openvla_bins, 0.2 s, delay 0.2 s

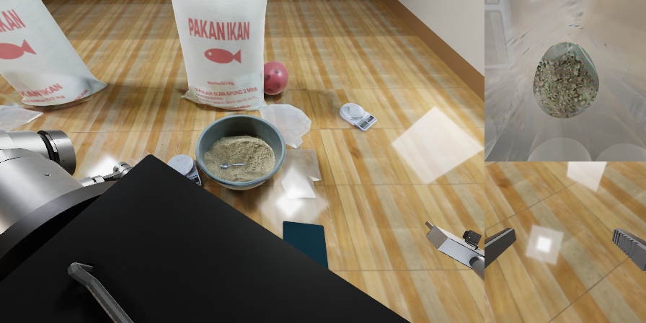R 649 229 670, 40 -12 91, 82 48 -30, 92. L -330 183 943, 20 51 84, 31 78 -55, 80. Base. Head 34 54. Camera 954, -1 -57 -82

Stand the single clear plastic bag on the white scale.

128 128 128 128 128 128 255 128 131 133 128 128 128 221 128 128 128 128 128
